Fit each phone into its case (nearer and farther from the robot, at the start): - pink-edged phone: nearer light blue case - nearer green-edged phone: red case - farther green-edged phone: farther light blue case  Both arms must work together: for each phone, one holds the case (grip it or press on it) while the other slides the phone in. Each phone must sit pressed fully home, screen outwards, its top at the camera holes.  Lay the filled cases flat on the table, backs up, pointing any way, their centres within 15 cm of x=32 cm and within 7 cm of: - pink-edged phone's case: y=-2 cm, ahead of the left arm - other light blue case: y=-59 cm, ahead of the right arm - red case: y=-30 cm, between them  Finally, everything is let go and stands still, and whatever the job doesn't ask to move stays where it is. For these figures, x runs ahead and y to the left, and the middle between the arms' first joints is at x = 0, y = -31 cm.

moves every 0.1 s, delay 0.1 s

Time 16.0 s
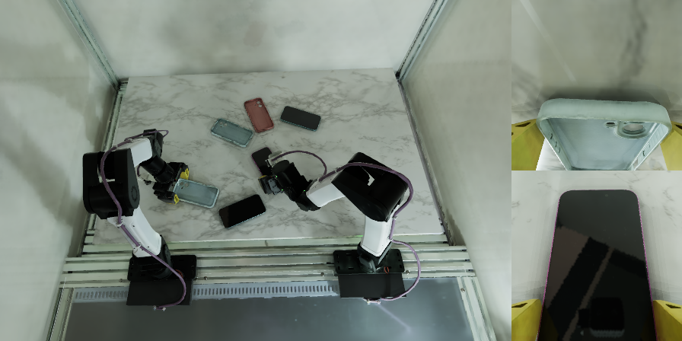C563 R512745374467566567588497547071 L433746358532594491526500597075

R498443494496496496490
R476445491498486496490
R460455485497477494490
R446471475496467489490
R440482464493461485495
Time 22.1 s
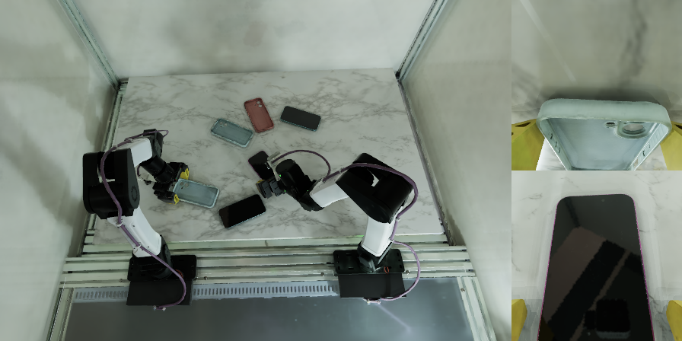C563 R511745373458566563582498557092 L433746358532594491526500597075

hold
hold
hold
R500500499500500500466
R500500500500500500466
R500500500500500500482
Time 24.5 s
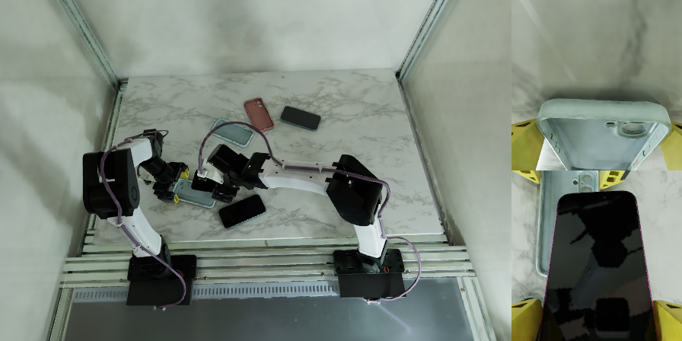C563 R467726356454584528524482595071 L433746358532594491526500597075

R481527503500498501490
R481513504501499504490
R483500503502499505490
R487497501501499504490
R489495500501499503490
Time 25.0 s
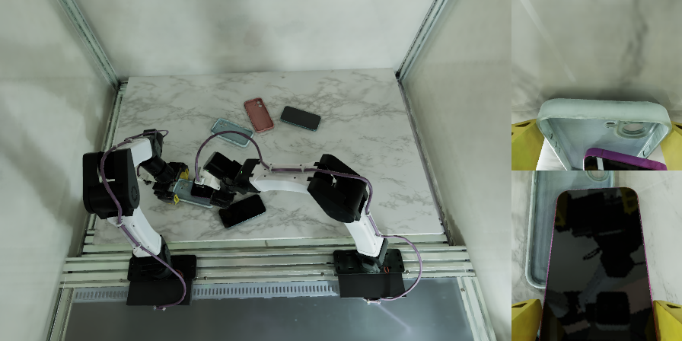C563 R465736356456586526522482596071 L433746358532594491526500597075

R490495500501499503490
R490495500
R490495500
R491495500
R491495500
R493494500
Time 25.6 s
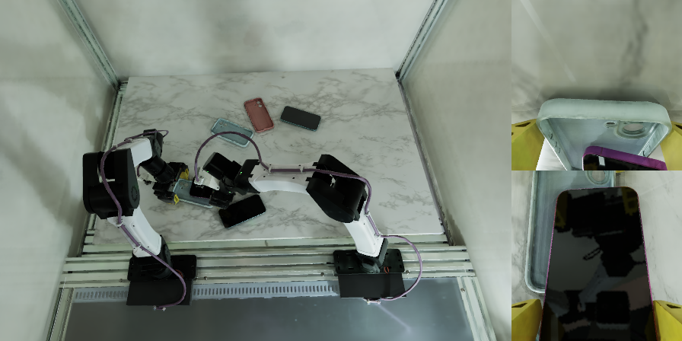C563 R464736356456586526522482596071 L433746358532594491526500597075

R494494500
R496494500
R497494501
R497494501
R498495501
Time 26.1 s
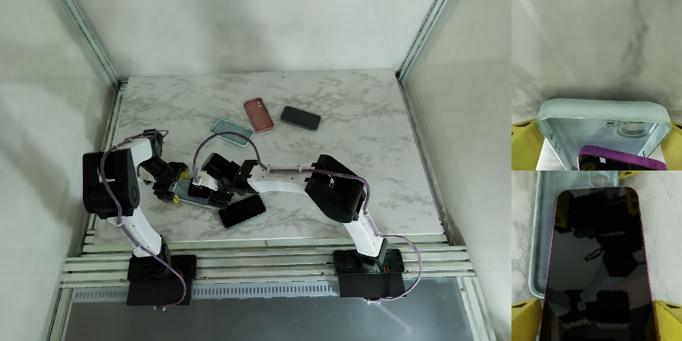C563 R463736356455585526521482596071 L433746358532594491526500597075

R499496501
R500497501
R500498501
R500498501
R500498501
R500498501
R500498500
R500498500
R500498501
hold
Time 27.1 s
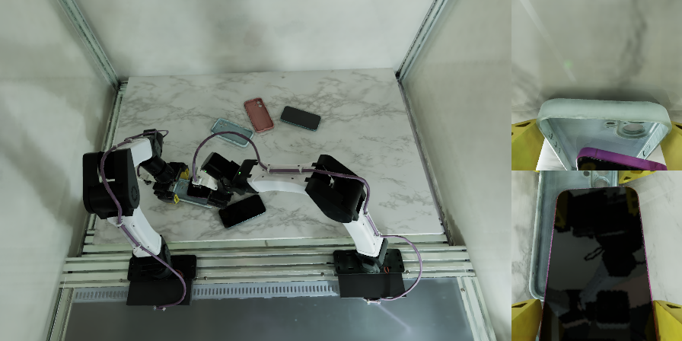C563 R462736356454585526521482596071 L433746358532594491526500597075

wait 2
R502504498499501498490
R504510495497501496490
R503514493497501495490
R503519491496500494490
R502520487495499494490
R502521483494498494490
R501519478493497495490
R499516474493497495490
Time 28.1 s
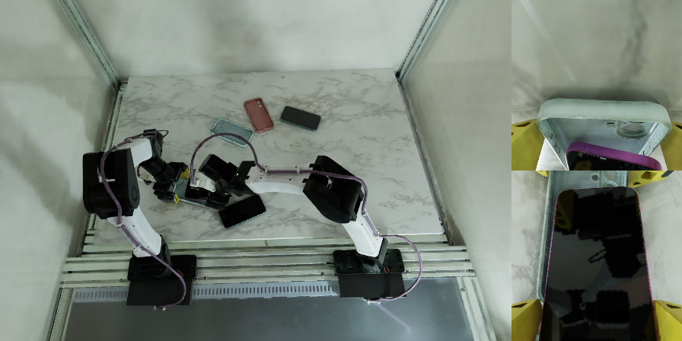C563 R460736354454585525519483597071 L433746358532594491526500597075

R497516479493498496490
R494516484492499497490
R485517488491500499490
R477518491490501501490
R472516494490501504490
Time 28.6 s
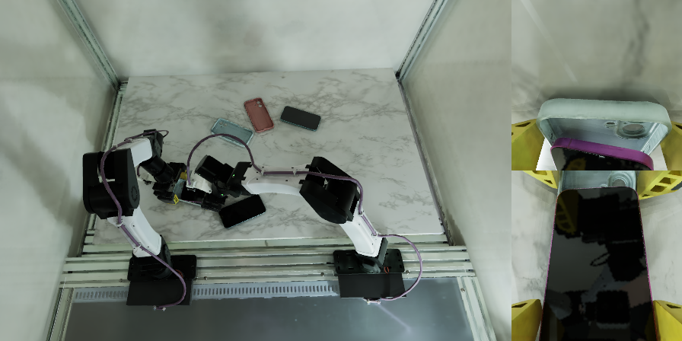C563 R456737353452585523520485597071 L433746358532594491527500596075

R470514496491501507490
R476512497492502513490
R479509499493502520490
R493517496492501515490
R502521495493501510490
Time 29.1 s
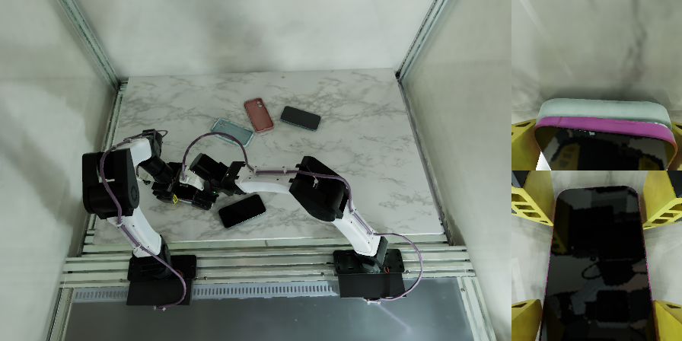C563 R449739355444580520524493597071 L432746358531595491527500596075

R502517494495501506514 L503500500
R502514494496501503512 L503500500
R502512494496501501509 L503500500
R506515494496501499500 L503500500
R509517493495501497500 L503500500
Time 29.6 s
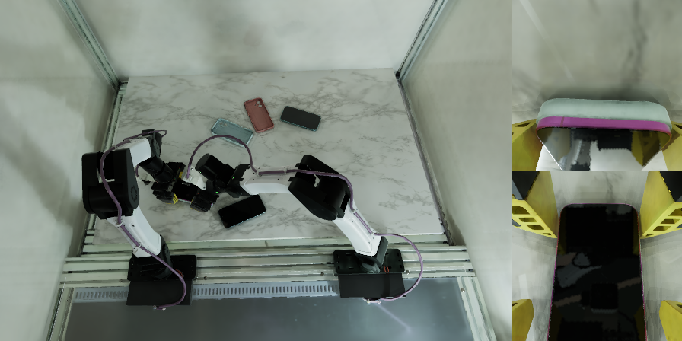C563 R447739356435574519525497597083 L432746358531595492525500597075

R510519493495501496500 L501500498
R514512492495501493500 L499500498
R515502492495501492500 L499500497
R504484498499501499500 L499500497
R493466504503501506500 L499500498
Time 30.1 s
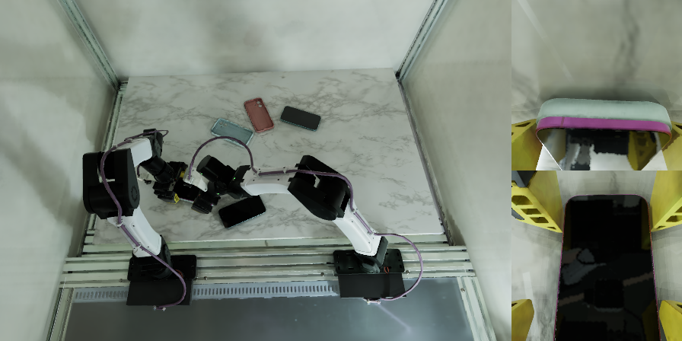C563 R448742354437576517526500597083 L433746359532594492526499597075

R487465508505502511500 L499500498
R484467510507502515500 L499500498
R487476509506502513460 L499500498
R493486506504502509460 L499500498
R495491505503502506460 L500500498
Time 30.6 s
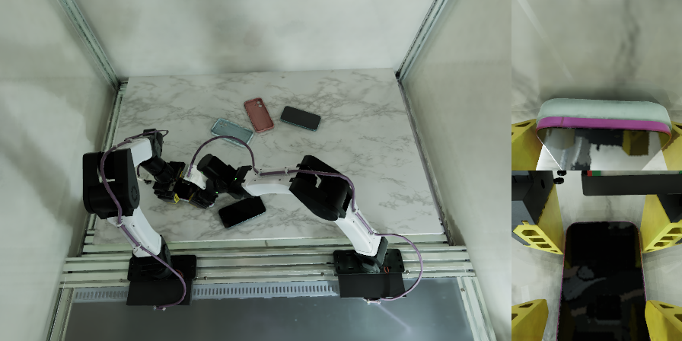C563 R445737356430569520527499596043 L433746359532594492526499597075

R495494505503501506479 L500500498
R500512503502501502489 L500500498
R505530501500501499500 L499500498
R513548498498501493500
R519562495495501488500
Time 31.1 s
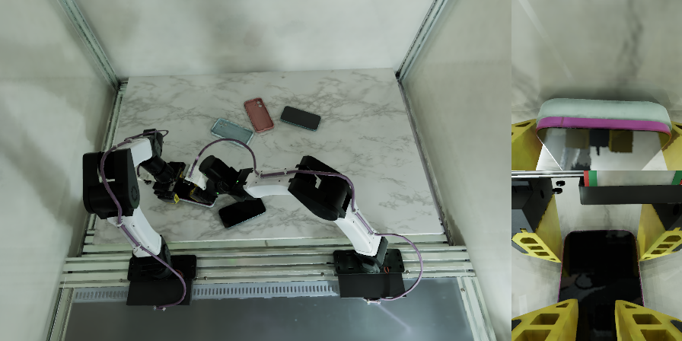C563 R445738356427565521527499596023 L433746358532594492526500597075

R519556495495501488500
R520550494495501487500
R521549494495501487500
R522549494495501486500
R522545494495501487500
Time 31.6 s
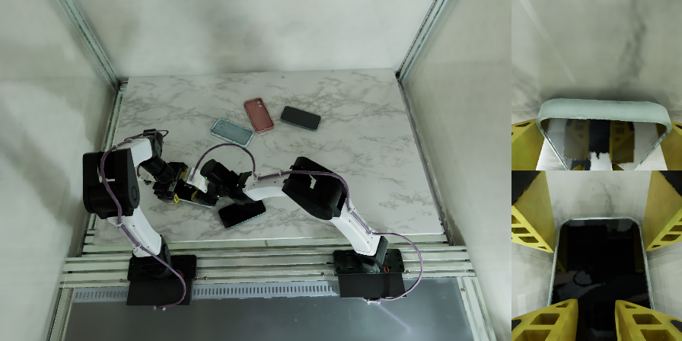C563 R444743356427565521527499596023 L433746358532594491526500597075

R522546493495501487500
R522546493495501487500
R522546494495501486500
R522545493495501486500
R523545493494501486500
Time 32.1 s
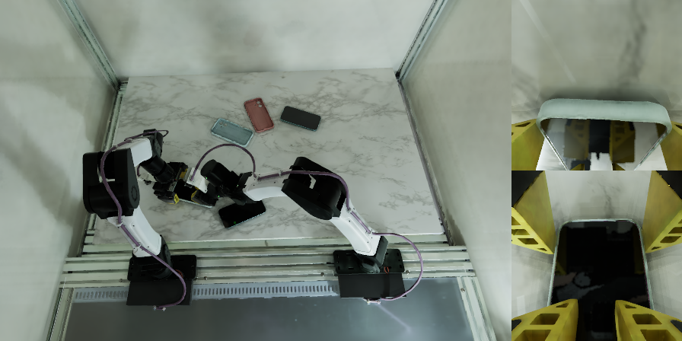C563 R444743356427564522527499596023 L433746358532594491526500597075

R523545493494501486500
R523524493495501489500 L500500500500501500490
R522504492496501491500
R529471494491503501500 L500497496498500500490
R534438496485505511500 L501494493497500500490
R545423506475510521540 L503478492497500499490
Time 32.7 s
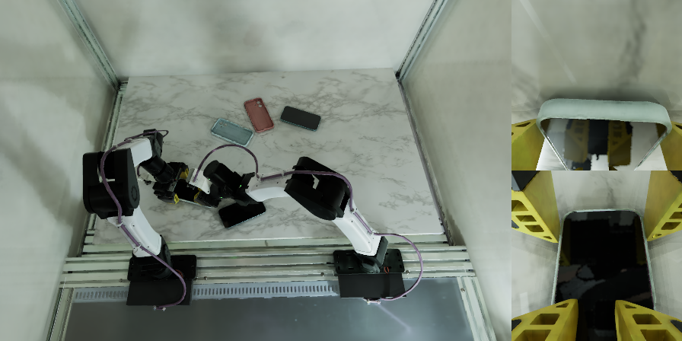C563 R449742354428566519528502596023 L433746358532594490526501596075

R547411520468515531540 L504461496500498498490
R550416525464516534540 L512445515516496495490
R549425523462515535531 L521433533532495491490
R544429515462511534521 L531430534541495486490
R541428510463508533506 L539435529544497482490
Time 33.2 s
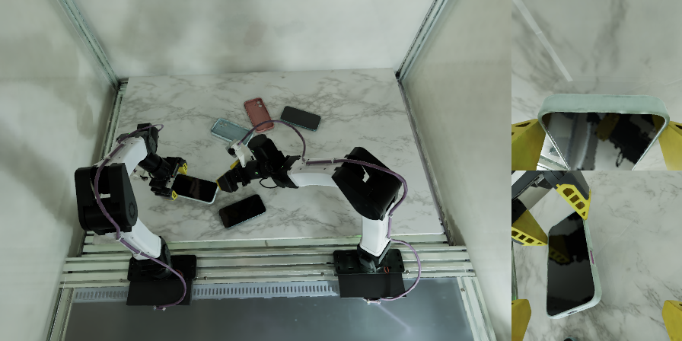C563 R473723363415551514543550575090 L436731359536593502526488596070

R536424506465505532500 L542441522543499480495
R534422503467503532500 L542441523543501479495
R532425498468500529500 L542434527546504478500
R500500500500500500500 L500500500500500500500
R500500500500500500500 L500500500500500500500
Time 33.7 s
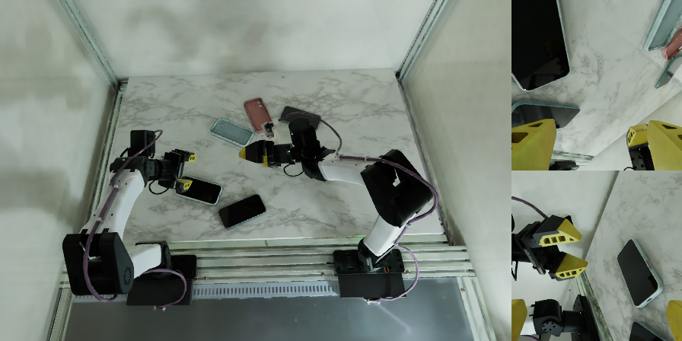C563 R488706368404528509529588537092 L449712360554575538523443579060

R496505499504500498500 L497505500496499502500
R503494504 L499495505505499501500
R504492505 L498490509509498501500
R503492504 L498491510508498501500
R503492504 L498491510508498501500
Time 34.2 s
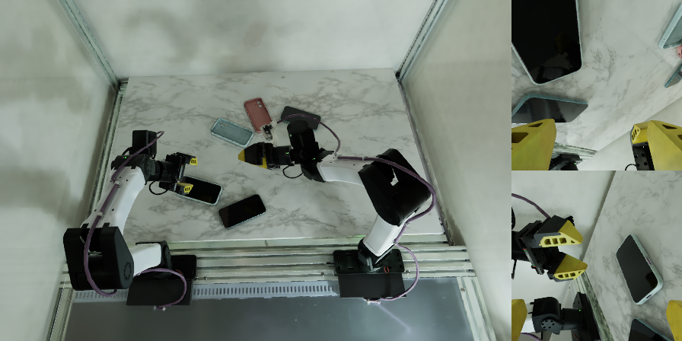C563 R487709366405530507530588537092 L449715358555578531523451584060

R502492504 L498492510508498501500
R501492502 L498493509507498501500
R500492501 L498496509506498501500
R500493501 L498498508504498501500
R500493501 L498500506
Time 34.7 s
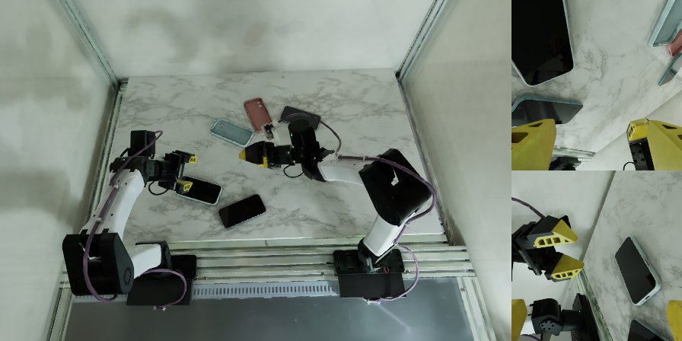C563 R488708367405529508530588537092 L449713359554576535523446581060

R500495501 L499500503
R500497501
hold
hold
hold
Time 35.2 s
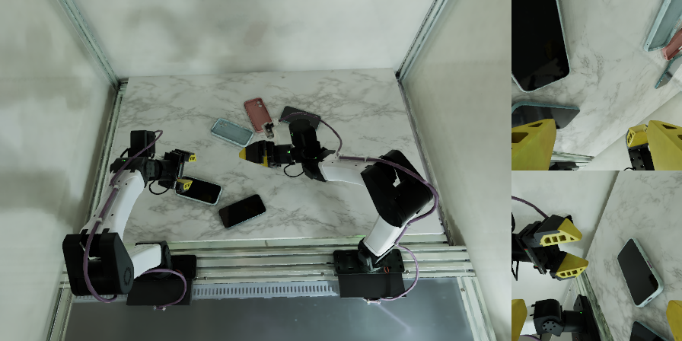C563 R488707367405529509530588538092 L449713360553576537523445580060

R498508500506498495500 L495496488496499500533
R496516498512496490500 L490493477493498499533
R489527494521492483500 L478482467494494499518
R482534492528489477500 L469473462495491499500
R473538488533486473500 L473471473500492499500
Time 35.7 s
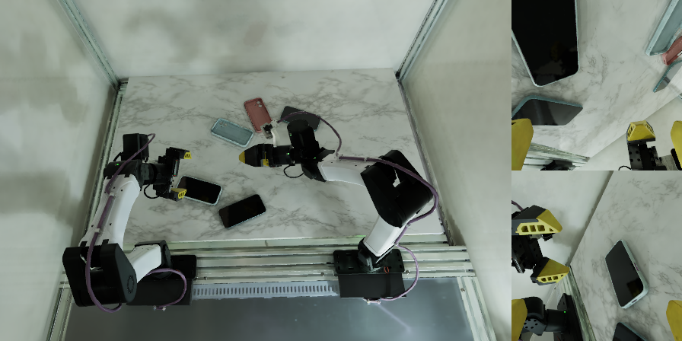C563 R487710367407534511535579550092 L443711355550577539516447583092

R471544488534485471500 L482474485502495499500
R473552488533486469500 L495484492
R476554489533487468500 L501490495500503497500
R476552489534487468500 L504491497500504497500
R476549490534486468500 L504491498501504498500
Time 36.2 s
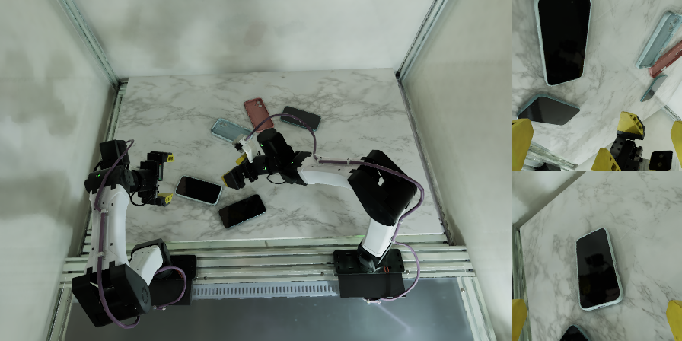C563 R475718362417553515540538584092 L436705351544578545509446584092

R476544489529487472500 L505491499501504498500
R477541488524488476500 L504491499501504498500
R485533489514492482500 L504492499501503498500
R491526491507494487500 L503496499
R498520495502497491500
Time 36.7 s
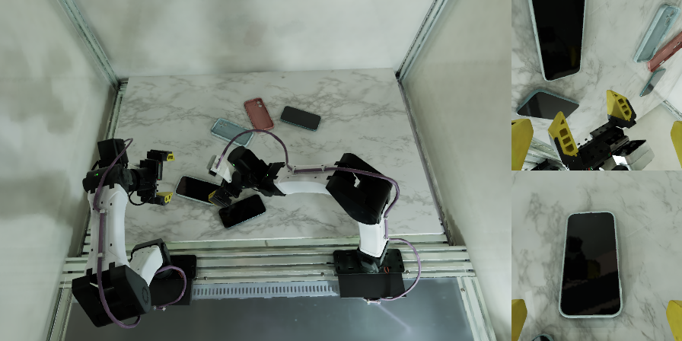C563 R464727356427565523531501595092 L437703351546576545510445583092

R499518498500498493500
R499518497499498493500
R499518496499498493500
R499518496499498494500
R499518496498498494500
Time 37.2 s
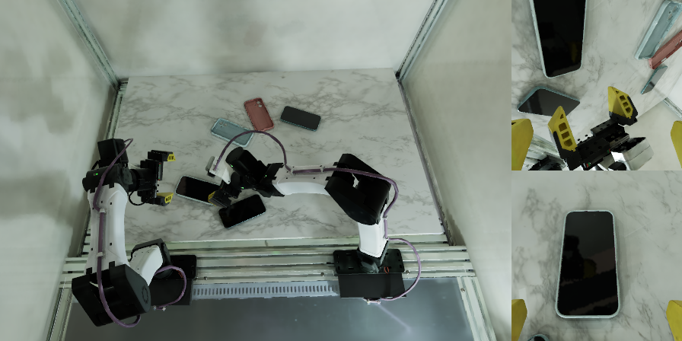C563 R464727357428565524530498595092 L437703350547576544511445583092

R500516495498498494500
R500510495499499496500
R500503497
hold
hold
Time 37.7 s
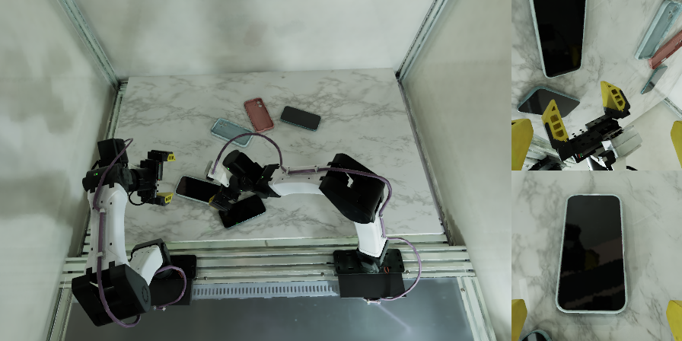C563 R464731355432569522528498596092 L437703350547576544511445583092

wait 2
R494506502
R488512504500501502500
R485521502499501501500
R485525499499500500500
R487513499
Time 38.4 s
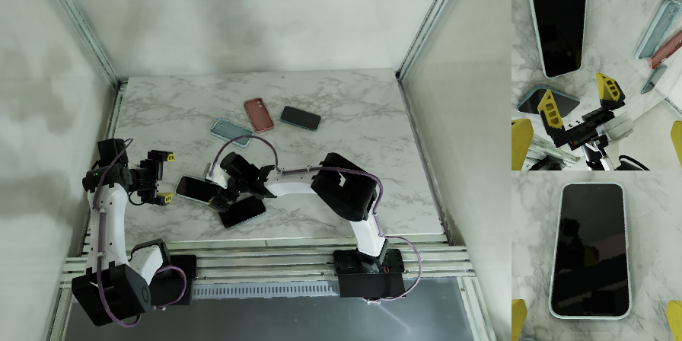C563 R462739355435573521528498596092 L437703350547576544511445583092

R489500501500501504500
R491491503501502505500
R491490504501502506500
R492491504501502505500
R493492503501502505500
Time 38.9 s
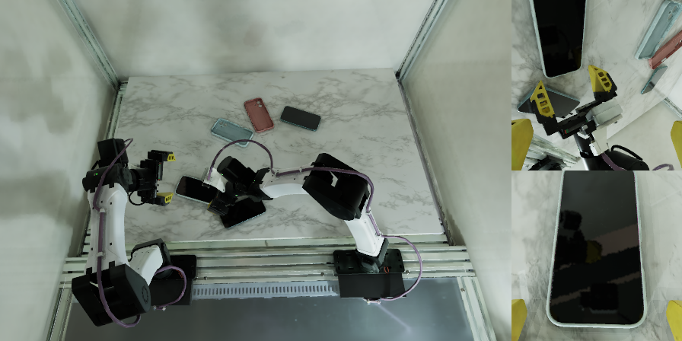C563 R461741355435573520528498596092 L437703350547576544511445583092

R490497504501501505500
R488503505501501506500
R491514503500500503500
R495523500499500500500
R498518499
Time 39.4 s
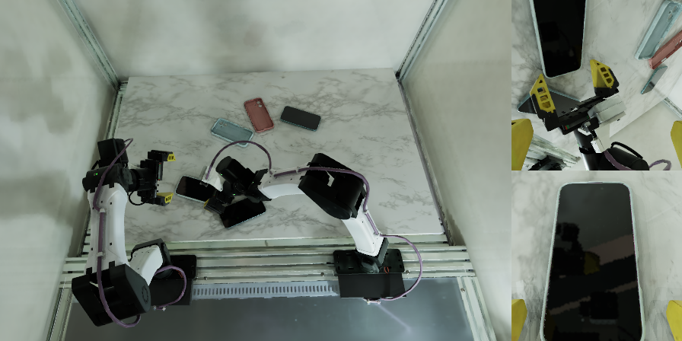C563 R458743356432570522529498596092 L437703350547576544511445583092

R498509499
R497500500
hold
hold
R500502499
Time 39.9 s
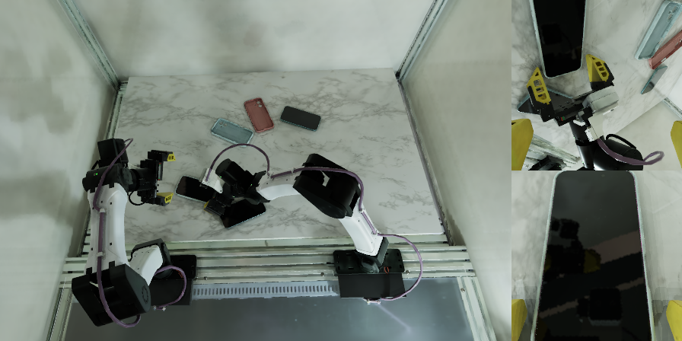C563 R458745356432570522529498596092 L437703350547576544511445583092

R501502499
hold
hold
hold
R501501500500500499468
R501501500500500499468
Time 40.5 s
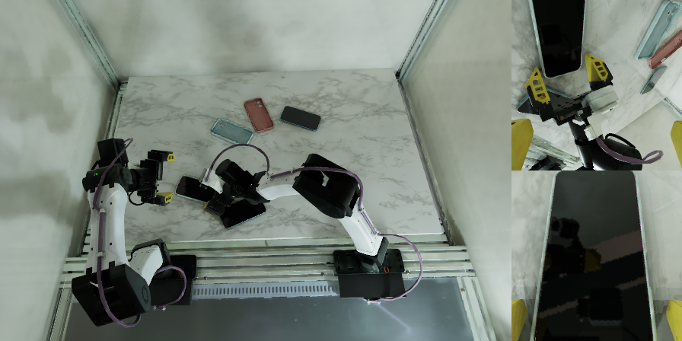C563 R458746356432570522529498596085 L437703350547576544511445583092

R501501500500500499483
R501501500500500499486
R501501500500500499486
R501501500500500499486
R502497499499500498490
R504494498498500497490
R506472495495500497490
R508451492492500497490
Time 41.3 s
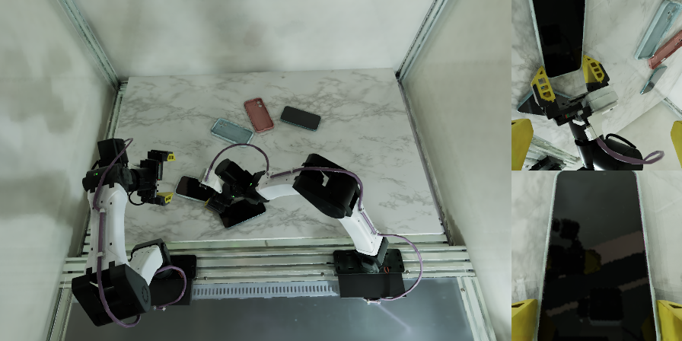C563 R457745356433571521529499596075 L437703350547576544511445583092

R508431498483501506490
R506414505476503516490
R506408519470506525490 L498491513507500500500
R511410532466509528490 L497482527514499499500
R515416534464510529490 L497468547525497498500
